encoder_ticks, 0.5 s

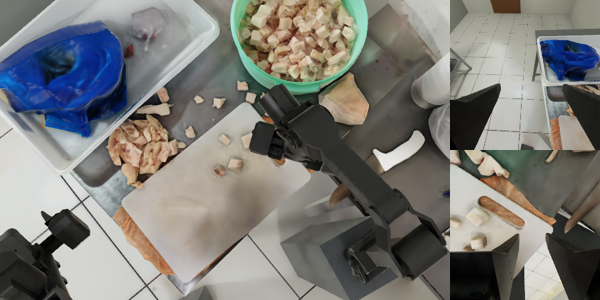R joints 7 92 66 -67 0 52, 264 -195 145, -4 0 -100, -71 -71 2, 36. L joints 12 71 75 -44 -1 -1, 348 307 340, 74 17 -65, 23 -97 0, 86. Camera 180 15 1226, 15 -8 -99, -48 -88 0
2128,3093,2802,1291,2044,2644,36,2187,2857,2896,1545,2042,2039,86

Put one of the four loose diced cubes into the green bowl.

2237,3289,3002,1285,2051,2237,37,2187,2857,2896,1545,2042,2039,86
